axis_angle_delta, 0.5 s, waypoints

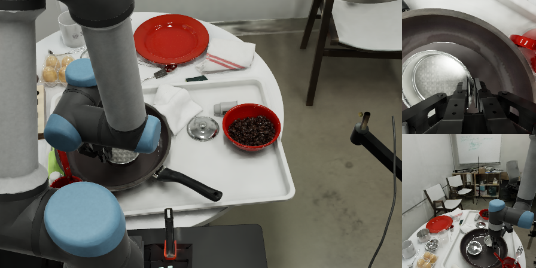R 356 41 95, 0 0 -100, -52 85 0, 7. Camera -393 -163 1084, 63 -3 -77, -5 -100 0

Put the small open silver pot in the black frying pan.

position: -0.2 0.7 -0.3; rotation: 0.89 0.45 -0.05 0.2; gripper: 0.0
